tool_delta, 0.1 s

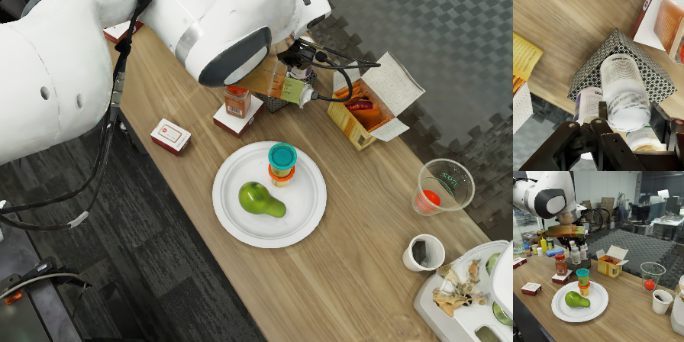R 41 694 504, 11 94 31, -95 1 32, 40. Camera 833, 0 93 38, 100 0 0

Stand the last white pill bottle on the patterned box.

R501504501499499500461
